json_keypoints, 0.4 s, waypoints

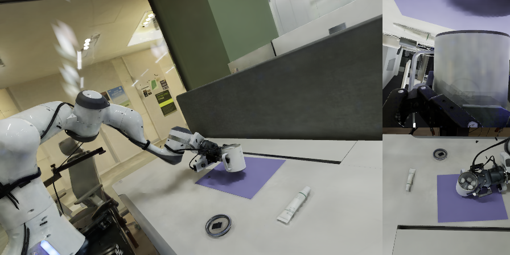R 655 -74 90, 14 -94 -31, 96 21 -20, 85. Camera 169 -671 429, 49 85 -19, 76 -53 -39
{"arm": {"points": [638.1, 38.4, 127.6, 605.4, -85.4, 100.5, 705.6, -63.1, 79.8]}}

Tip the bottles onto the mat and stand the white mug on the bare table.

{"arm": {"points": [638.1, 37.1, 128.0, 624.0, -82.3, 96.6, 685.6, -68.8, 83.6]}}
